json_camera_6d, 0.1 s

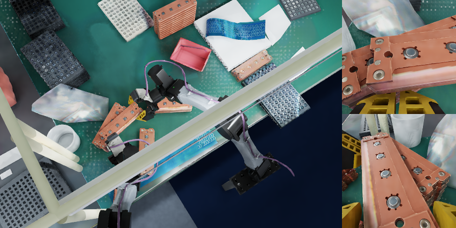R -147 -16 1300, -82 53 22, -45 -83 34, 69. L -234 113 1290, -54 -56 63, 81 -56 19, 0. Camera 1349, 0 -29 -96
{"right": {"position": [-0.147, -0.016, 1.300], "rotation": [-0.359, -0.180, -0.916, -0.447, -0.828, 0.338], "gripper": 0.069}, "left": {"position": [-0.234, 0.113, 1.290], "rotation": [-0.247, -0.608, -0.755, 0.806, -0.561, 0.188], "gripper": 0.000}}

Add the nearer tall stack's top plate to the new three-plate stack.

{"right": {"position": [-0.109, -0.050, 1.257], "rotation": [-0.271, -0.159, -0.949, -0.313, -0.918, 0.243], "gripper": 0.042}, "left": {"position": [-0.236, 0.111, 1.288], "rotation": [-0.246, -0.600, -0.762, 0.798, -0.571, 0.192], "gripper": 0.000}}
